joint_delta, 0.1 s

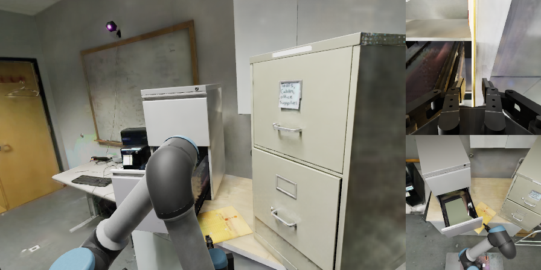R joints -243 -46 124 -78 -13 -89, 482 -120 3, 76 64 0, 0 0 -100, 27. Camera -190 -596 690, 80 55 -23, 55 -83 -8

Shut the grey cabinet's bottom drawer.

R466499504500466498501
